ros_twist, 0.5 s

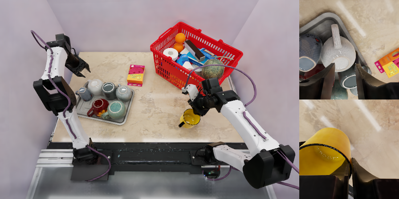R 215 -231 134, 29 30 -91, 74 -68 2, 6. L 455 388 151, 30 1 -95, 75 -62 23, 36. Camera -108 11 855, 48 0 -88, 0 -100 0

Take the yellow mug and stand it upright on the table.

right_twist: {linear: {x: -0.003, y: -0.016, z: -0.021}, angular: {x: -0.13, y: 0.06, z: 0.01}}
right_gripper: {position: 0.000}
left_twist: {linear: {x: 0.013, y: 0.016, z: -0.031}, angular: {x: 0.13, y: 0.09, z: 0.03}}
left_gripper: {position: 0.036}
